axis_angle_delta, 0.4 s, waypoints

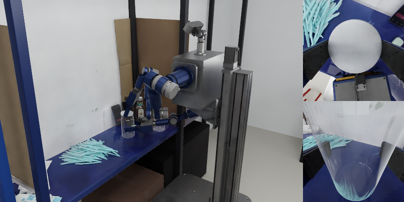R 434 127 89, 83 52 -17, 53 -85 -1, 83. L 430 127 192, 34 15 -93, 39 -92 -1, 79. Camera -718 1445 906, 55 -76 -34, -81 -59 0

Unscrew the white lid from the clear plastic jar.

right position: 0.0 0.1 0.3; rotation: 0.80 -0.58 0.17 0.4; gripper: 4.3
left position: 5.7 1.8 5.9; rotation: -0.02 0.02 -1.00 12.8; gripper: 3.9
